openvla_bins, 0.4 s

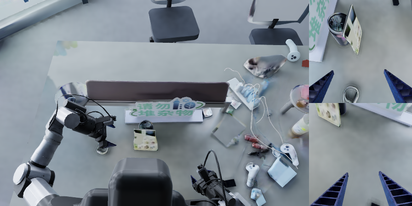R 220 363 1164, -35 -24 91, 85 -49 20, 63. L -204 166 1141, 63 37 68, 16 80 -58, 102. Camera 1301, 2 -49 -87

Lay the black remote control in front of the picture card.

158 135 132 118 122 86 152 93 138 120 129 116 104 254
